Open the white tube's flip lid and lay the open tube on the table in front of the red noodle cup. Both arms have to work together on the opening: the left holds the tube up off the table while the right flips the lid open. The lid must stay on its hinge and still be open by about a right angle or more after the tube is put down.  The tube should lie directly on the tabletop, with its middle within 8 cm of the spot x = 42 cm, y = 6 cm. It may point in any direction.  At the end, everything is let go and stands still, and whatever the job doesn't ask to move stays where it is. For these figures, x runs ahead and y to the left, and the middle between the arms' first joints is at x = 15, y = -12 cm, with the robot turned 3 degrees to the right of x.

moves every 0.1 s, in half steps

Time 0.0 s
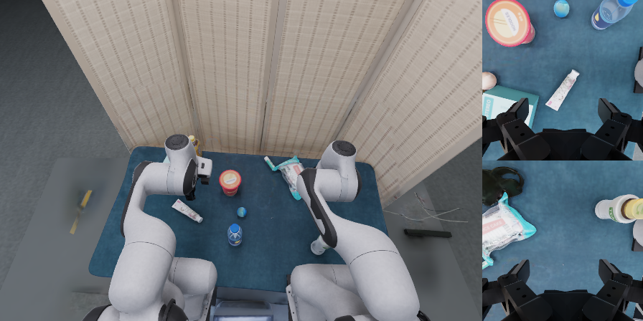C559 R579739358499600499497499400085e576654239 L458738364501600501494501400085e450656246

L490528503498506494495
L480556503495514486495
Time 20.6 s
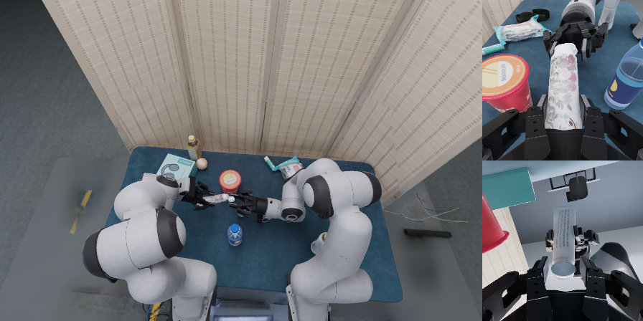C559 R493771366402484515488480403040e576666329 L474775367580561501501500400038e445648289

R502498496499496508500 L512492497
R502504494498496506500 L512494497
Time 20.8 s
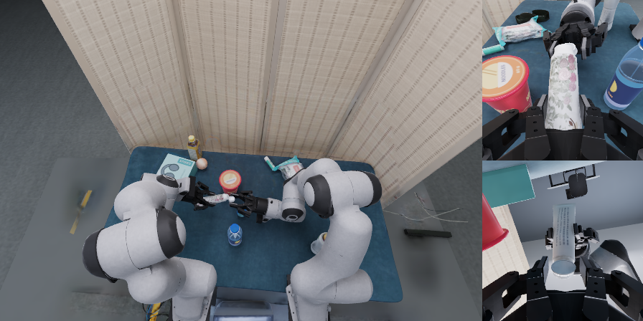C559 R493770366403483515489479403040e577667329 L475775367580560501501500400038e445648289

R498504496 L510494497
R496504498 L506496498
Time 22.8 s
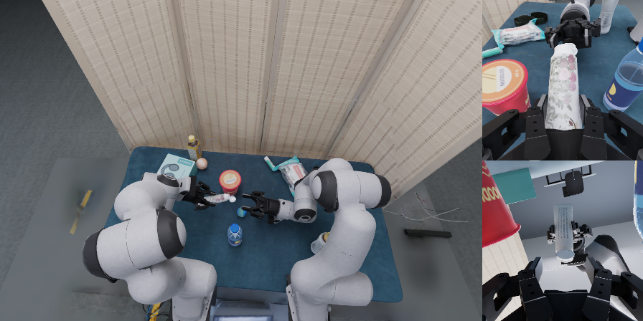C559 R507772365403481513491479403055e584669331 L476774367580559500500500400038e445648289

R507494489
R507494489
R507494491
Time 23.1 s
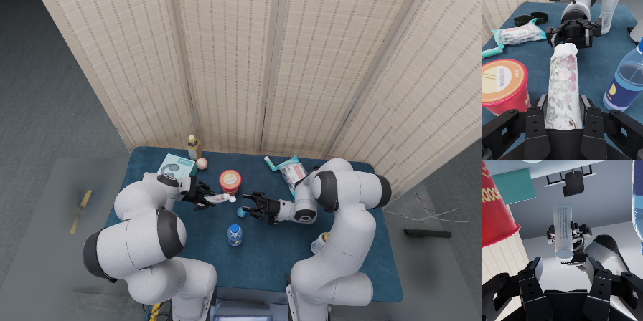C559 R507773364403481513491479403055e584669331 L476774367580559500500500400038e445648289

R506492494
R502492496
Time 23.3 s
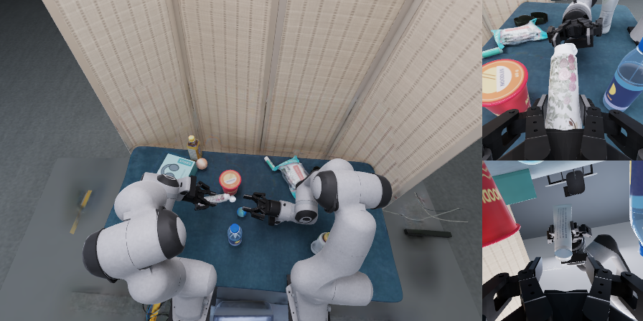C559 R508772364403481514490479403055e584668331 L476774367580559500500500400038e445648289

R498492498
R496494500
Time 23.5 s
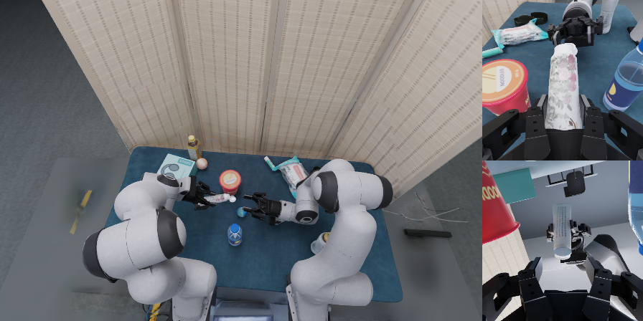C559 R508772363403481514490479403055e584667330 L476774367580559500500500400038e445648289

R496498500
R496502502
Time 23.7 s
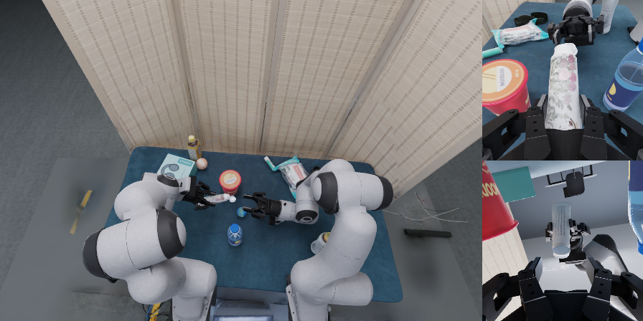C559 R508771363403481513490480402055e583667329 L476774367580559500500500400038e445648289

R498506502
R498506504
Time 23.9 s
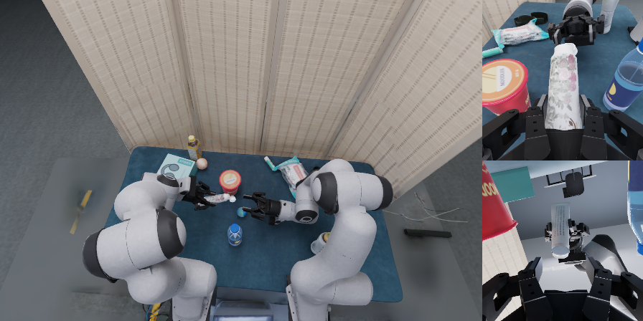C559 R508771363403481513491480402055e583667329 L476774367580559500500500400038e445648289

R500506504
R500506504
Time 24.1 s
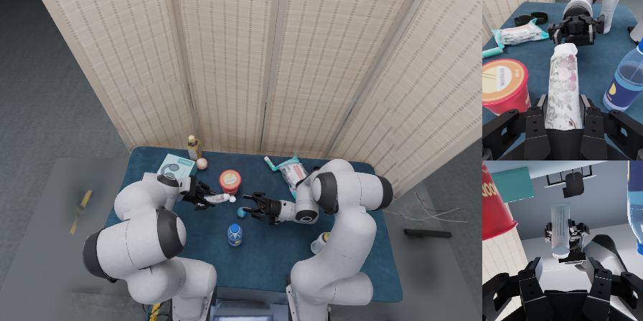C559 R508771363403481513491480402055e583667329 L476774367580559500500500400038e445648289

R500506504
R498506504
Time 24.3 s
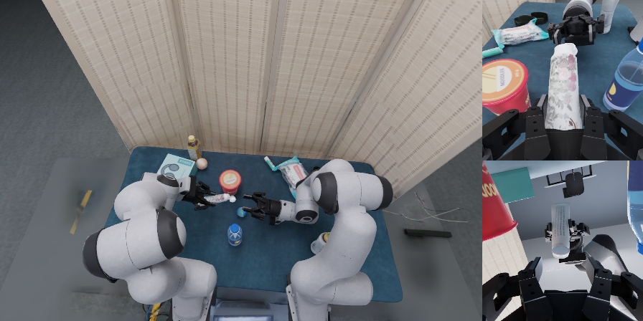C559 R508771363403481513491480403055e583667329 L476774367580559500500500400038e445648289

R498506504 L493528484499502508490
R498506504 L486554471499502516490
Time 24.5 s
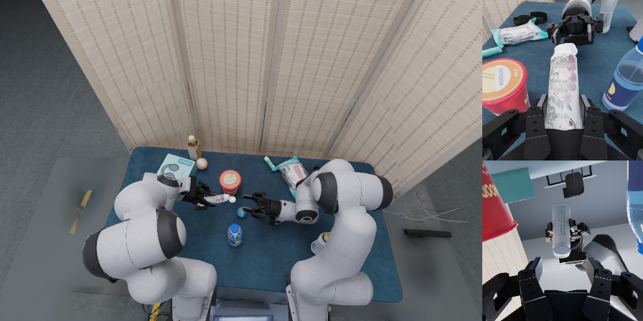C559 R508771363403482513491479403055e583667329 L476775366580560499500500400038e445648289

R498504504 L481570465500500522490
R498504504 L479586459500500526490
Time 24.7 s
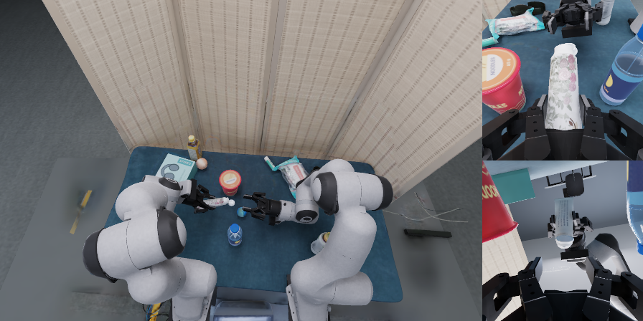C559 R508771363403482513491479403055e583667329 L474779363577564500501499400038e445648289

R498504504 L477592456502502526490
R498502504 L477588460504504526490
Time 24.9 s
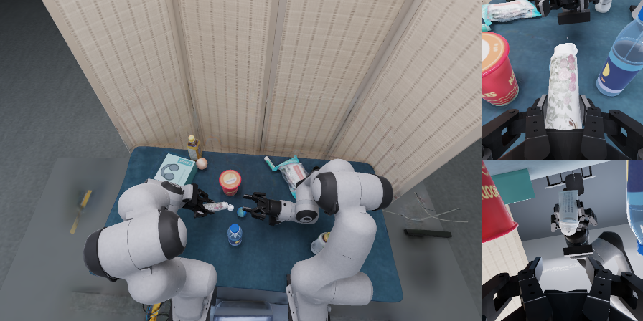C559 R508771363403482513491479403055e583667329 L472785360573569500501498400038e445648290

R498502504 L477594460504504526490
R498502504 L477598462502504526490
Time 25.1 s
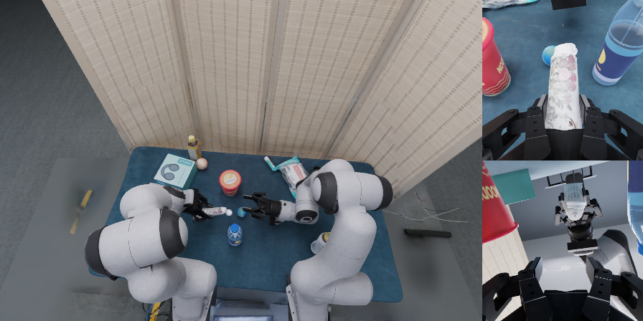C559 R508771363403482514490479403055e583667329 L471790356568573500501499400038e446648291

L479596465502502526490
L488594477501504518490
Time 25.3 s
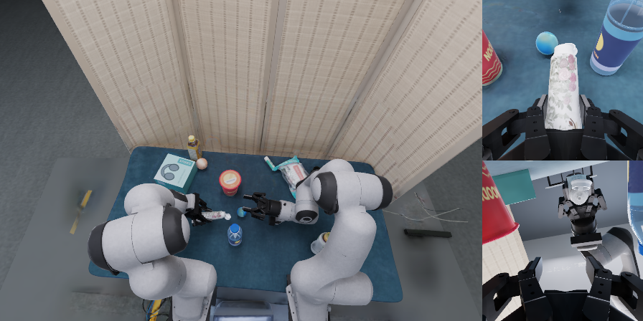C559 R508772363403482514490479403055e583667329 L469795354565576500501499400038e447648294

L495590488501504512490
L498580498501504508490
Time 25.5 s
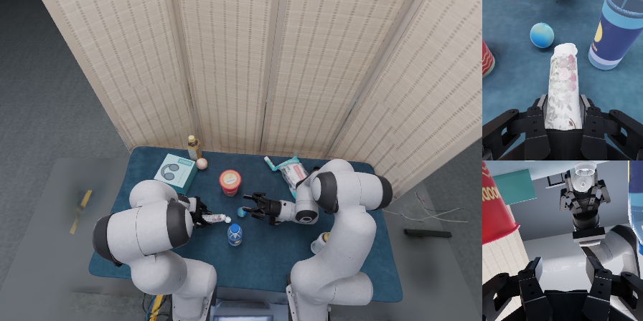C559 R508772363403482514490479403055e583667329 L469800352564577500501499400038e448649298

L496574506501504508490
L495562512501504508490
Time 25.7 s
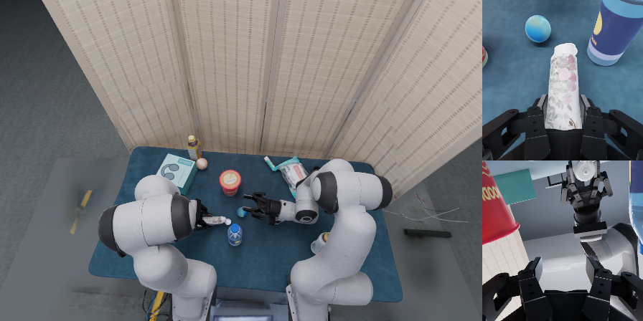C559 R508772364403482514490479403055e583667329 L469803351564577500501499400038e449650303

L495552516501504508490
L495542516503504508490
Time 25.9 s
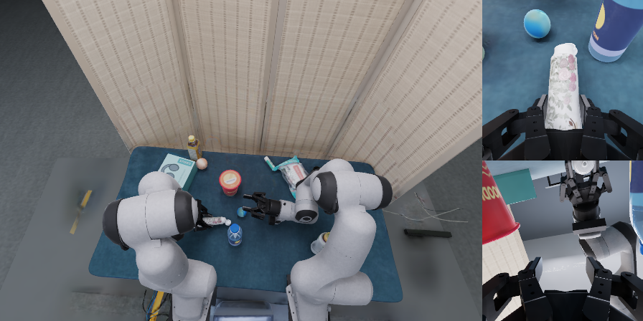C559 R508772364403482514490479403055e583667330 L469805351563577499501499400038e450651307

L497534514502504506490
L497528512502504506490
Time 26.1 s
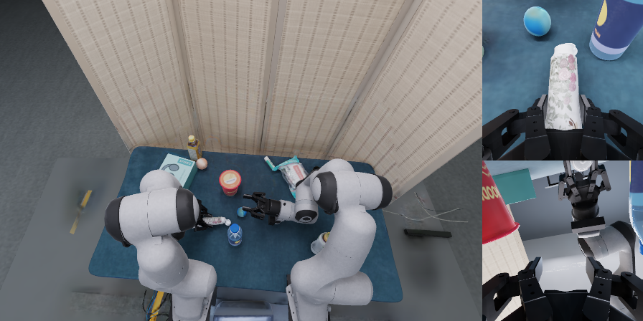C559 R508772364403482514490479403055e583667330 L469806351563578499501498400038e450651308

L497526512502502506490
L499524512502502506514
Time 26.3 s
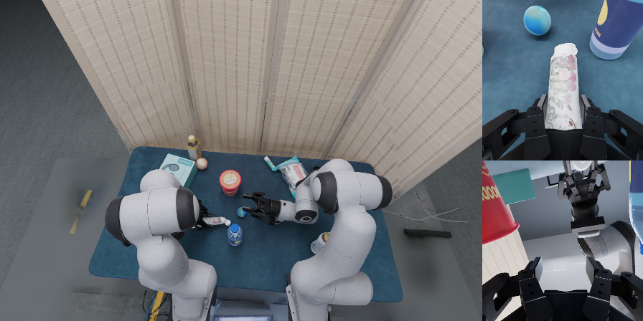C559 R508772364403482514490479403055e583667330 L469806352563578499501499400038e450651309

L499524510502502506512
L499522508502504506512
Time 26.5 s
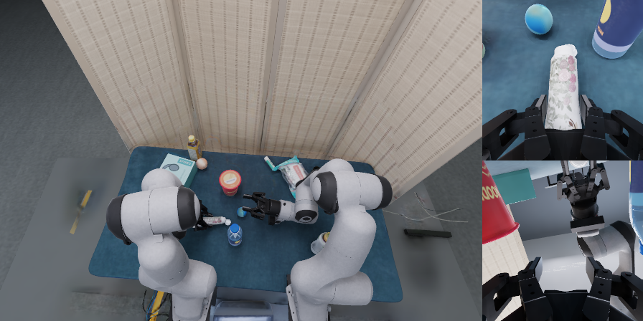C559 R508772364403482514490479403055e583667330 L469807352562578500500500400046e451652310

L498518504500502504509
L496512502
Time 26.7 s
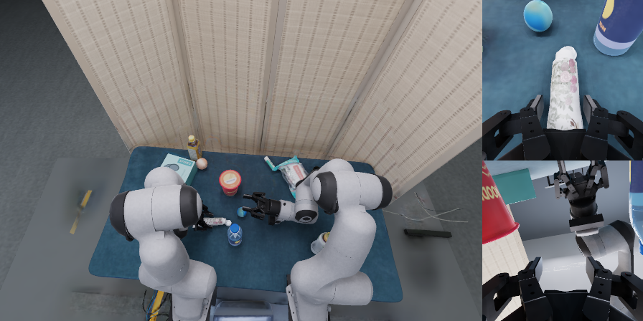C559 R508772364403482514490479403055e583667330 L469809353561579499499500400050e452653312

L496506500
hold
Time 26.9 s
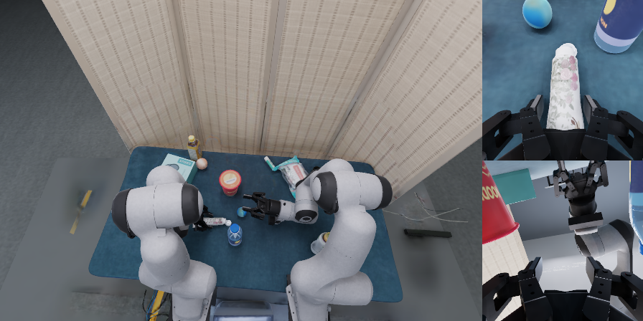C559 R508772364403482514490479403055e583667330 L469810353561579499499499400050e452653313

L498496500
L500494500
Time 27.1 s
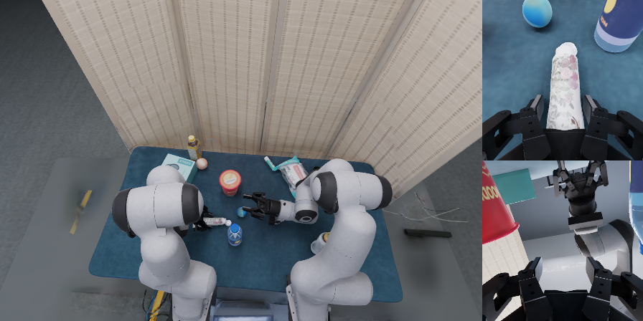C559 R508772364403482514490479403055e583667330 L469810353561579499499499400050e452653313

L500494500
L500494500
L494474500502500500513
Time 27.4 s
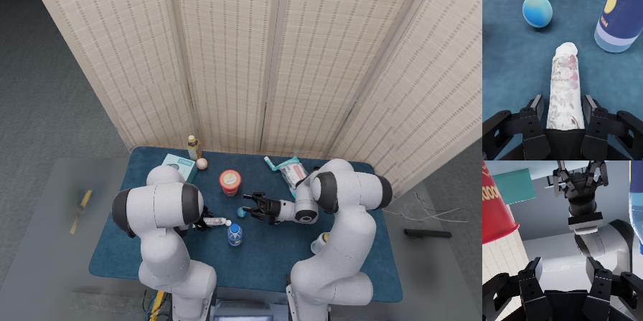C559 R508772364403482514490479403055e583667330 L469810353561579499499499400050e452653313

L486454499502500500513
L476424500500500500522
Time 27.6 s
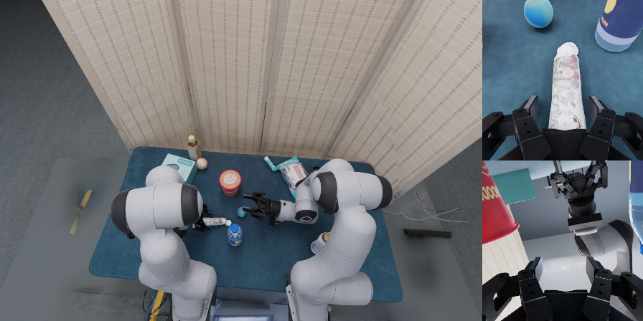C559 R508772364403482514490479403055e583667330 L467809354560580499498500400063e452652311

L469398494500498498511
L465370493500496498522
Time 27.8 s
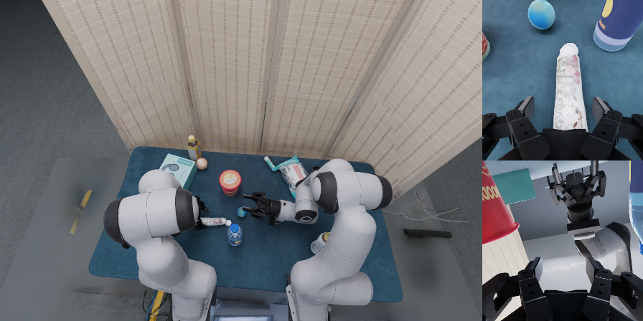C559 R508772364403482514490479403055e583667330 L464803355559581497497499400072e449650304

L465352487502496494513
L479382482502494494512
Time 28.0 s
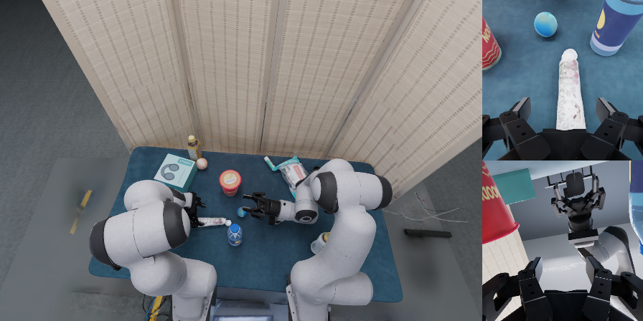C559 R508772364403482514490479403055e583667330 L461794356560580498498499400083e446648293

L490422479504494494500
L502464472
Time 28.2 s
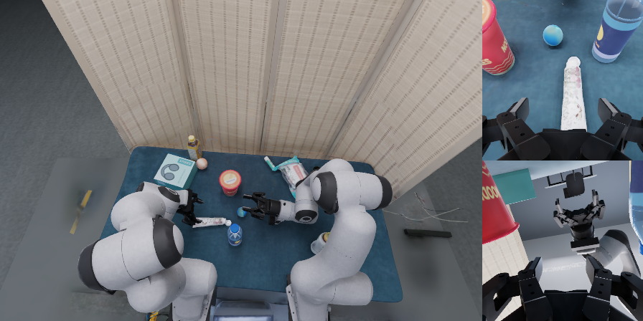C559 R508772364403482514490479403055e583667330 L460788357561579501500502400085e444648284

L506490467
L502500470492502501500
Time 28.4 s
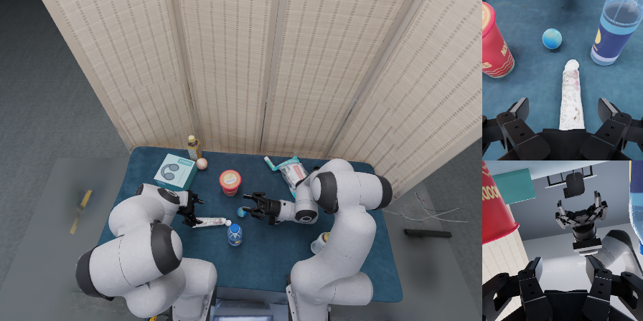C559 R508772364403482514490479403055e583667330 L461787355562579502500503400085e444648280

L498500476492502501500
L499496484494500500500
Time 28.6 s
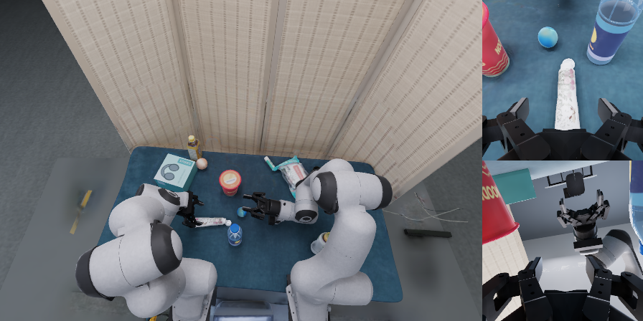C559 R508772364403482514490479403055e583667330 L461788354561579500499501400085e444648280

L499494490
L500494496
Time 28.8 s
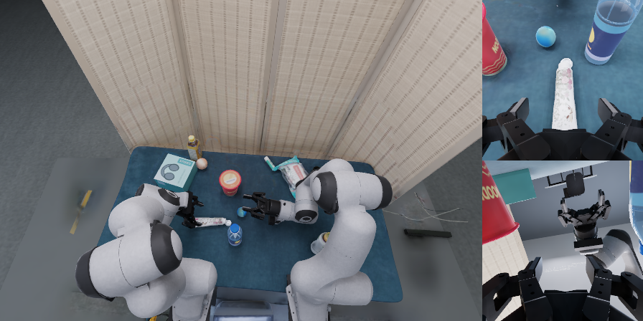C559 R508772364403482514490479403055e583667330 L461788353561579499499499400085e444648280

L500494498
L502496500
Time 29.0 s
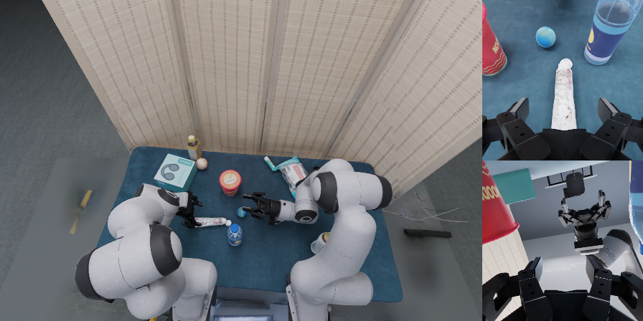C559 R508772364403482514490479403055e583667330 L461787353561579500500500400085e444648279

hold
hold
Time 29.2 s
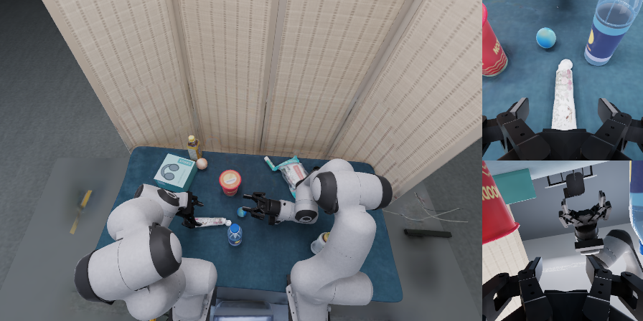C559 R508772364403482514490479403055e583667330 L461787353561579500500500400085e444648279

hold
hold
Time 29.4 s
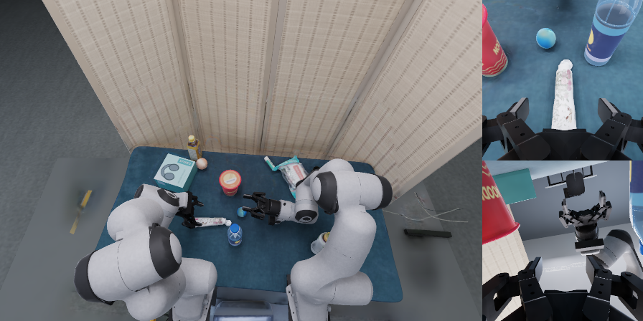C559 R508772364403482514490479403055e583667330 L461787353561579500500500400085e444648278

hold
hold
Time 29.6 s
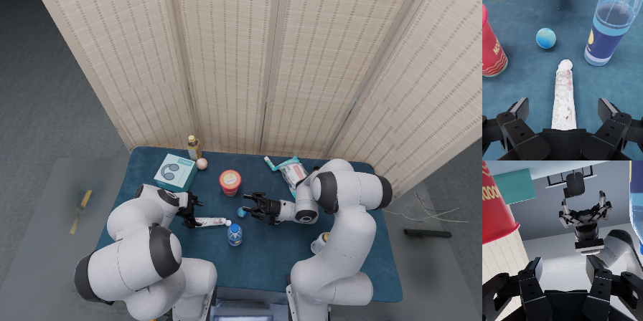C559 R508772364403482514490479403055e583667330 L461787353561579500500500400085e444648278

hold
hold
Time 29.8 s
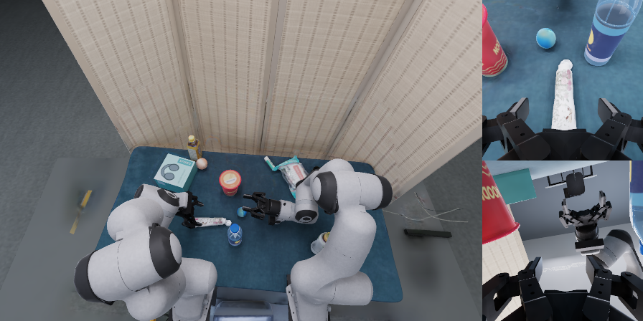C559 R508772364403482514490479403055e583667330 L461787353561579500500500400085e444648278

hold
hold
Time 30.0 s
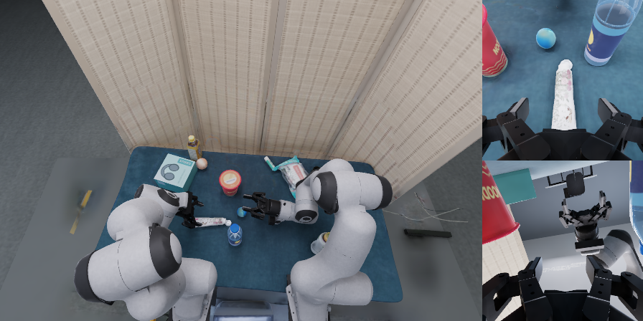C559 R508772364403482514490479403055e583667330 L461787353561579500500500400085e444648278

hold
hold
